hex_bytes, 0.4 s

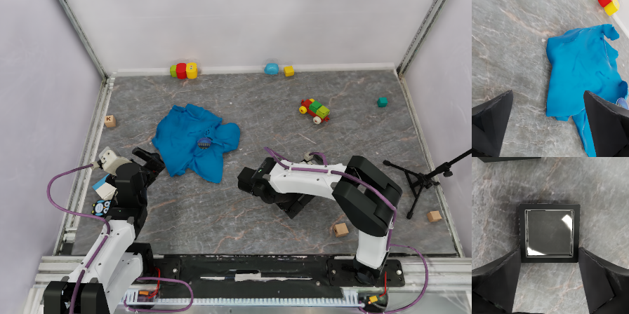R 131 914 375, 51 78 37, 59 -1 -81, 69. L -304 846 462, -26 38 89, 73 -52 44, 85. Camera 945, -3 87 50, 100 4 0

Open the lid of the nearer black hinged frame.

8998067AF80B5887EA573800800800800800800000
